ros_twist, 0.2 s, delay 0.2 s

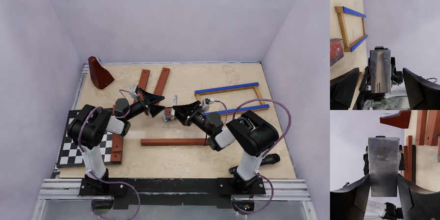R 311 -28 160, 71 71 0, 0 0 -100, 51. L 353 39 160, 54 -84 -1, -1 -1 100, 83. Camera -159 -1 963, 51 2 -86, 0 -100 -3

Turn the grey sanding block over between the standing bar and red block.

right_twist: {linear: {x: 0.000, y: 0.000, z: 0.002}, angular: {x: 0.00, y: 0.00, z: 0.00}}
right_gripper: {position: 0.010}
left_twist: {linear: {x: 0.000, y: 0.000, z: 0.000}, angular: {x: 0.00, y: 0.00, z: 0.00}}
left_gripper: {position: 0.082}
